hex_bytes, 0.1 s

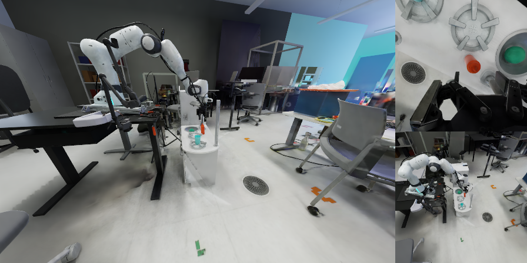R 46 312 994, 0 100 0, -64 0 77, 71. Camera 453, 0 39 92, 100 0 0

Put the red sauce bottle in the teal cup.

7F07F5813800800800324
